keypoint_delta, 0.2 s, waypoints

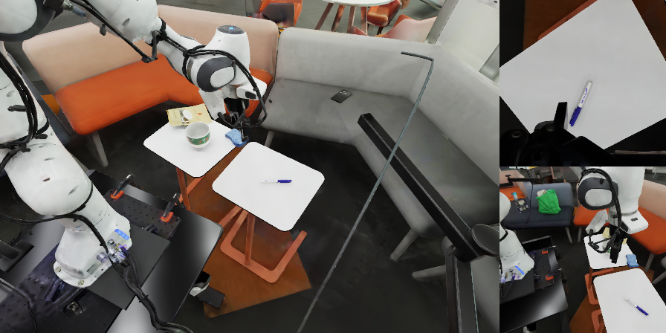R -34 613 671, 3 100 0, -39 1 92, 87. Camera 939, 0 76 64, 100 0 0

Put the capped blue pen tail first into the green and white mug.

R584573520462501490497500501
